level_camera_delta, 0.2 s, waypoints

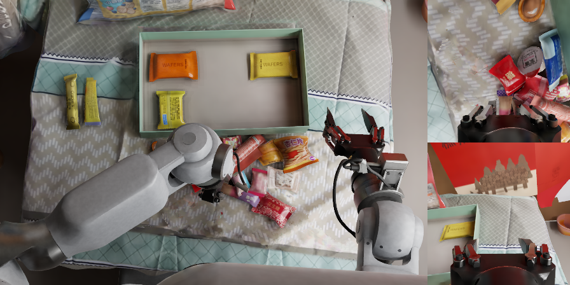R 262 1064 297, -7 56 83, 99 12 0, 69. L 22 1164 156, 18 98 -6, 31 0 95, 26. Camera 1176, 0 98 21, 100 0 0

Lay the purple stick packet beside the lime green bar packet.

R500500500500500500499 L495485486500500500497
